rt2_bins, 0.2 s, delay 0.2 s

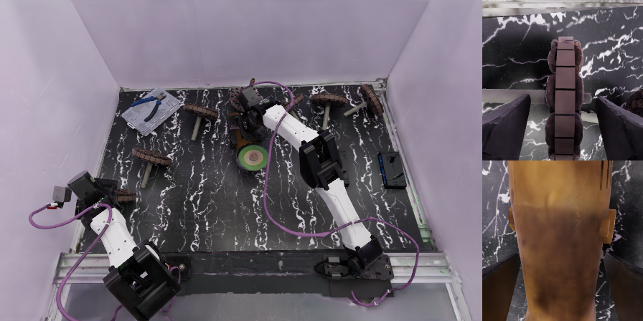R 444 38 28, 25 35 -90, 31 -91 -27, 86. L 205 476 95, 47 55 -69, 86 -14 48, 66. Camera -175 19 951, 51 3 -86, 0 -100 -3

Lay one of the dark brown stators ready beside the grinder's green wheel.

0 128 128 128 128 128 128 0 128 128 128 128 128 128 61
